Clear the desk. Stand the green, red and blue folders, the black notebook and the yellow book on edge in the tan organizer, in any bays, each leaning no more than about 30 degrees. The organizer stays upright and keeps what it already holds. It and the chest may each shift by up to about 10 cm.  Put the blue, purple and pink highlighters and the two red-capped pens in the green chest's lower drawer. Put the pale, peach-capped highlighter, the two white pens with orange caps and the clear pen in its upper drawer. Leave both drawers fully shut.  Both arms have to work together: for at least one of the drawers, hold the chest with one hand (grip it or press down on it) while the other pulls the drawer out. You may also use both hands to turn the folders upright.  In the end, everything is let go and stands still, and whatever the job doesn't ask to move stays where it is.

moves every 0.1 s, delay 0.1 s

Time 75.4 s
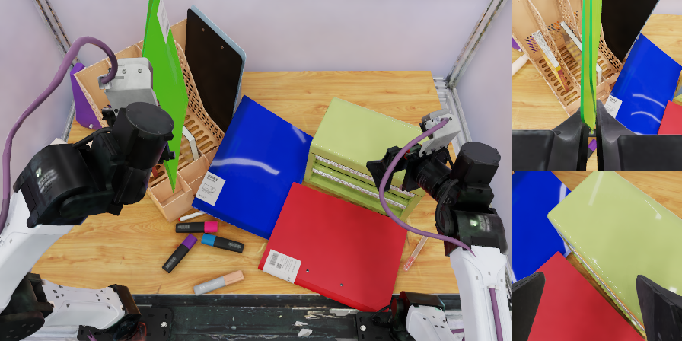C559 R568677362460530586591512538091 L460636350498534594600499503005

hold
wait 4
L485499494501498501497
L471498489501497502497
L470498489501496502497
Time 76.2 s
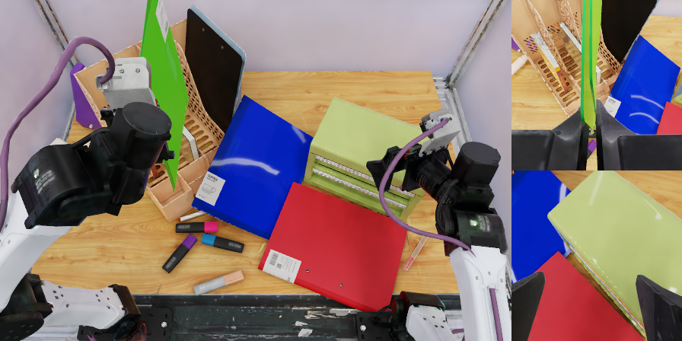C559 R568677362460530586591512538091 L459635349498533594600497503005

L462500486500495504497
L459503486499494506497
L467507490498494507497
L463507489498493507497
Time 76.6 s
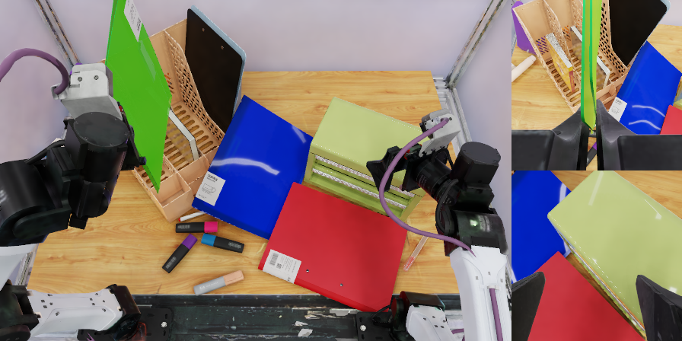C559 R568677362460530586591512538091 L449632345497530595600494505005

L461507487499492507497
L468508490498492507497
L467508491499490506497
L466508494500488506497
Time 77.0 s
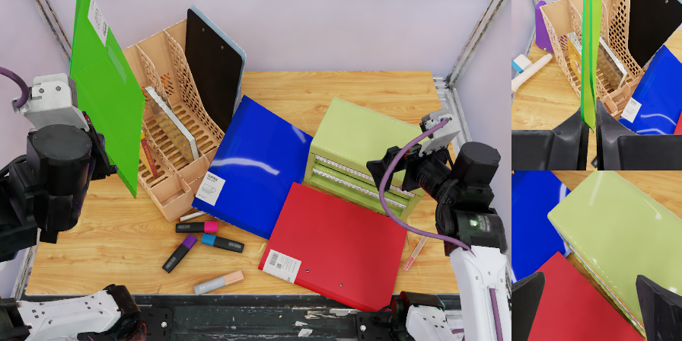C559 R568677362460530586591512538091 L440631341492528596599494510005

L474510505500484506497
L485512517500482506497
L502511532501480504497
L513512543501479503497
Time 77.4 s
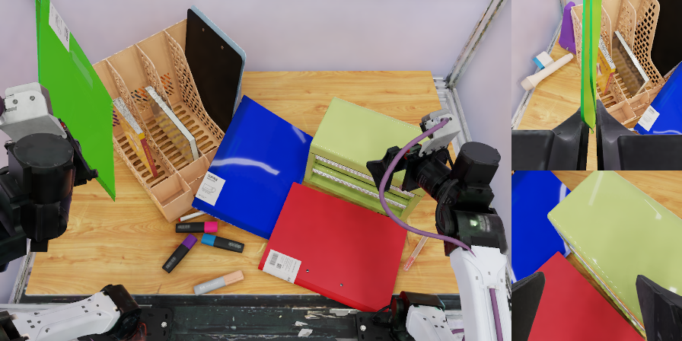C559 R568677362460530586591512538091 L430632339479526594597495523005

L517514546502478502497
L517516545503478501497
L511520537505480500497
L505521531506481500497
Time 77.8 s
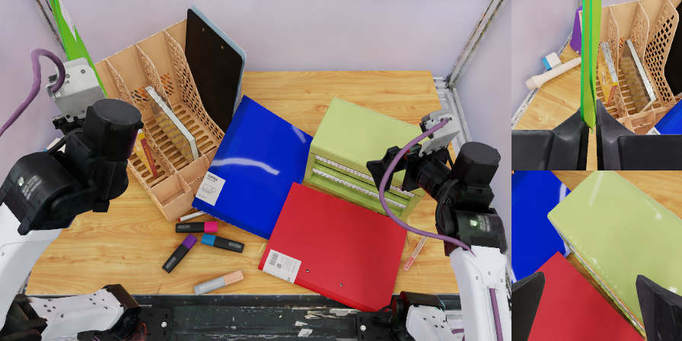C559 R568677362460530586591512538091 L436636352462526589592500539005

L499522523507482499497
L497522521507483500497
L499527521506484501497
L500530521505484502497
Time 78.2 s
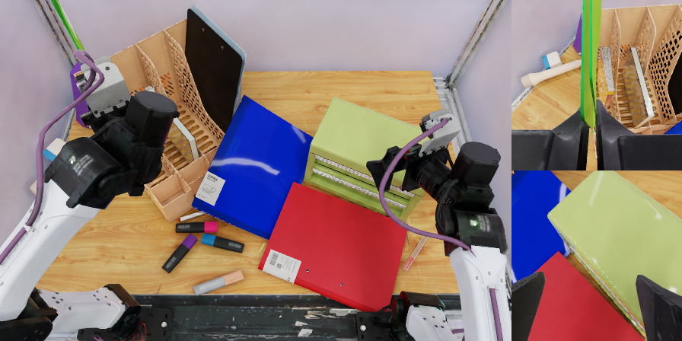C559 R568677362460530586591512538091 L438643360451523584586498551005

L499520515505487502497
L497519511504489502497
L495518507504490502497
L493519506503490503497
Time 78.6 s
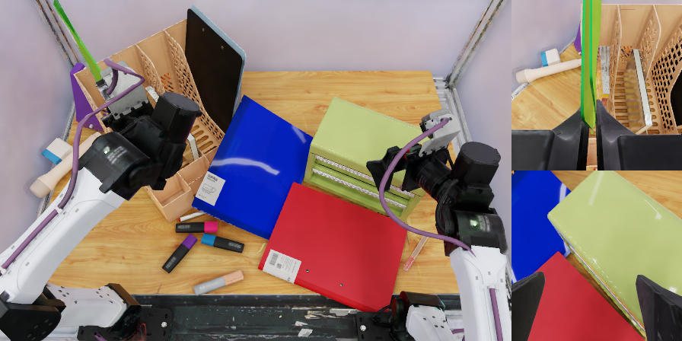C559 R568677362460530586591512538091 L441652366444521580581497558005

L493515504502492503497
L493514503501493503497
L493513501501494504497
L493514500501494504497
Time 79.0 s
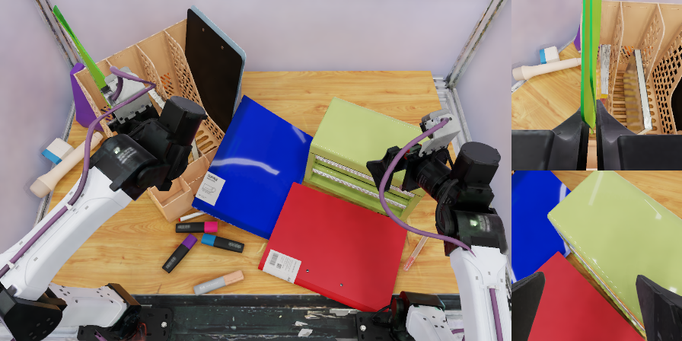C559 R568677362460530586591512538091 L441655367441520578579495561005

L492514499500495504497
L492512499501495504497
L492511498501495503497
L491509497501495503497
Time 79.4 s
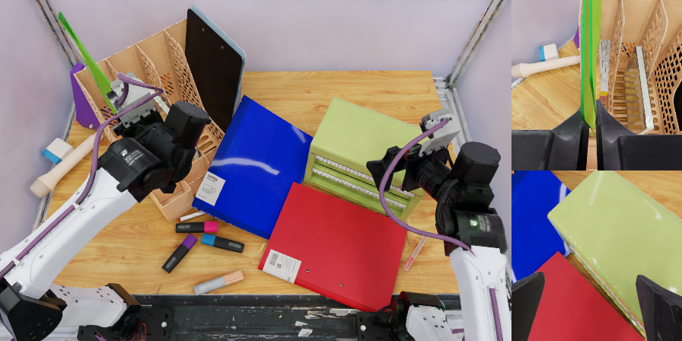C559 R568677362460530586591512538091 L441660368441520578579496561005

L490505496501495503497
L490502496501495503497
L490501496501495504497
L490501496501495504497
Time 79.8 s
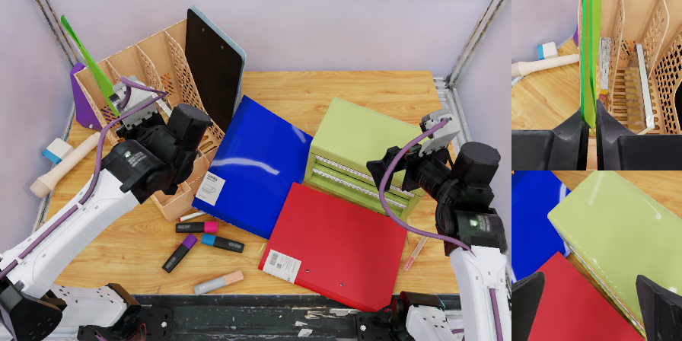C559 R568677362460530586591512538091 L442661368441520578579495561005

L489501496501495504497
L490501496501496503497
L492500497501497502497
L496499498
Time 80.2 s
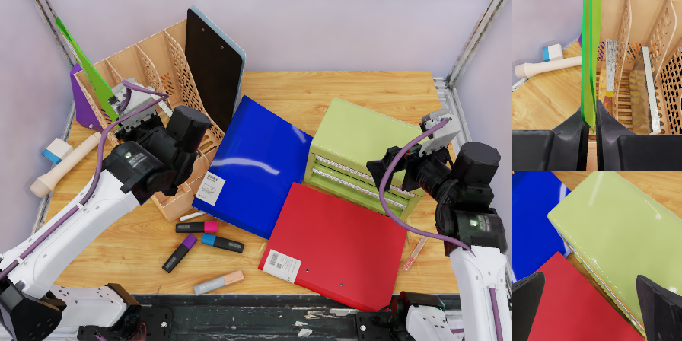C559 R568677362460530586591512538091 L440662368438519576577497563005

L498498499
hold
hold
hold
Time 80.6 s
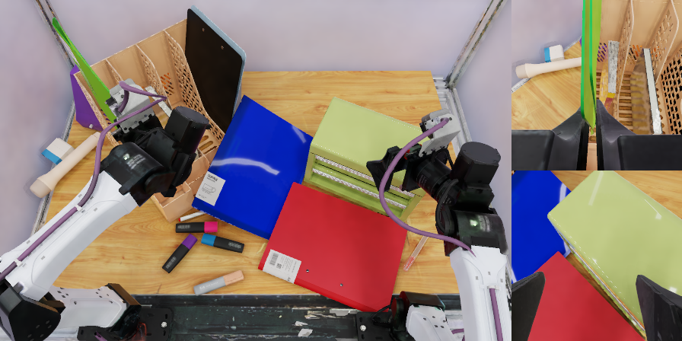C559 R568677362460530586591512538091 L439661367438518576577496564005

hold
hold
hold
hold
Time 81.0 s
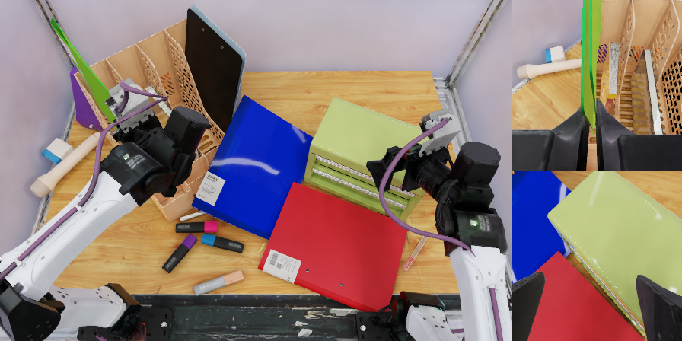C559 R568677362460530586591512538091 L439661367437517576576496564005

hold
L501511501
L501522501
L499531503497500499497
L498533505497501497497
L495530511495501492497
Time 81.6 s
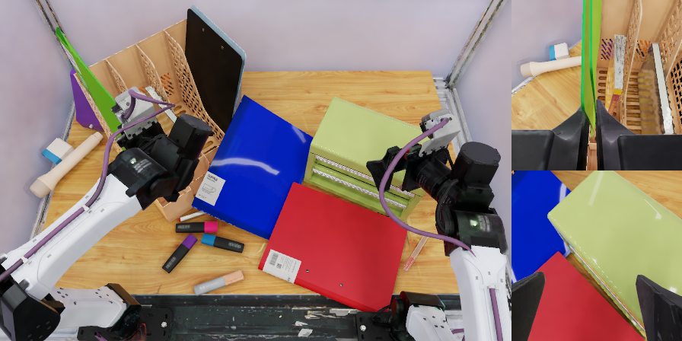C559 R568677362460530586591512538091 L438666367436517575576500565005

L494531515491502490497
L494527515490503491497
L497528512490504493497
L500528509491504495496
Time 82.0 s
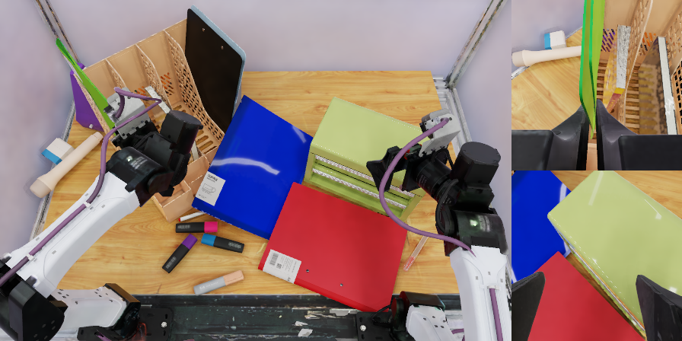C559 R568677362460530586591512538091 L435673370436524573574496567005

L502528507491504496496
L503525506492504497496
L503524505493504497496
L503523504494504497496
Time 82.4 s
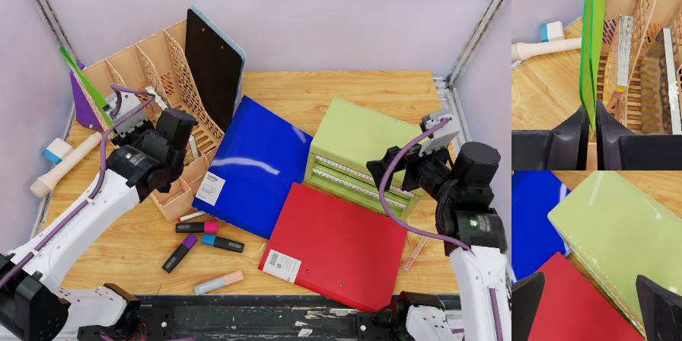C559 R568677362460530586591512538091 L434678372437530572574496567005

L503522504494503497496
L503520504494503498496
L503520504494503498497
L503519503495503498497
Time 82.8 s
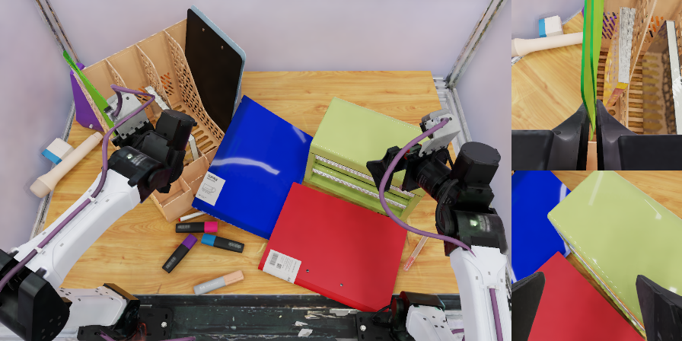C559 R568677362460530586591512538091 L434681373438532571574497567005

L503517502495503498497
L503514502496503498497
L503512502496503498497
L503511501496503498497
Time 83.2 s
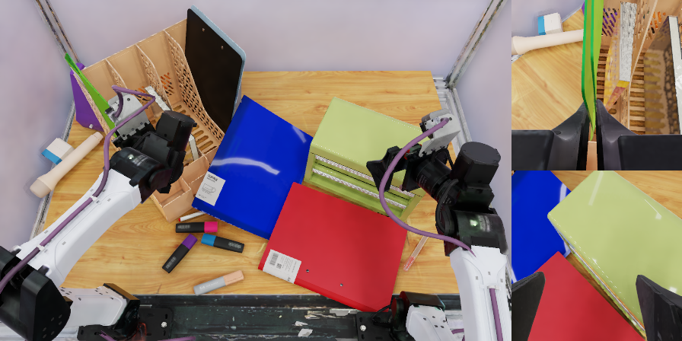C559 R568677362460530586591512538091 L433682373438533571575497566005

L503511501496503498497
L503509501497502498497
L503509501497502498497
L503506501498502498497
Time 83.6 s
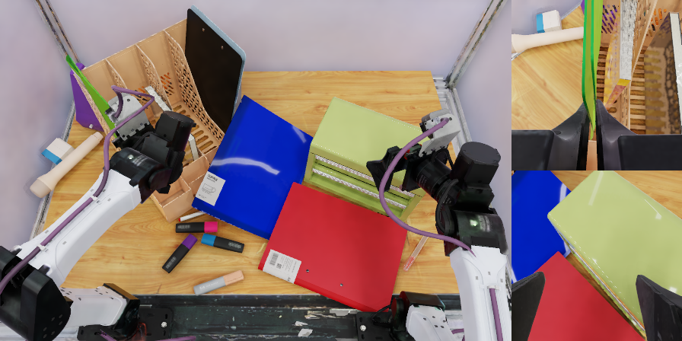C559 R568677362460530586591512538091 L433684373439534571575498566005

L503505500
L503503500
L503501500
L503501500
